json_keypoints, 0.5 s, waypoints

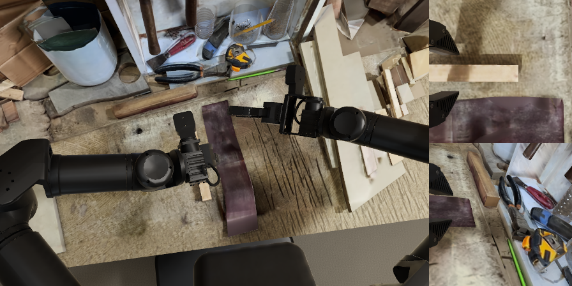R 491 -74 61, 38 67 -64, 5 -70 -71, 36. L 350 49 39, 9 1 -100, 10 -100 0, 55. Camera 153 32 993, 26 -3 -96, -13 -99 0
{"right": {"points": [445.0, -154.6, 137.5, 489.2, -54.9, 80.3, 491.8, -94.1, 41.0]}, "left": {"points": [339.9, 48.4, 158.4, 353.9, 11.9, 38.9, 346.7, 86.9, 38.9]}}

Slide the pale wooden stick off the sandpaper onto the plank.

{"right": {"points": [439.7, -164.3, 154.5, 483.7, -56.4, 105.3, 487.4, -113.3, 49.0]}, "left": {"points": [339.6, 48.7, 185.9, 355.1, -0.1, 66.5, 345.7, 99.1, 66.3]}}
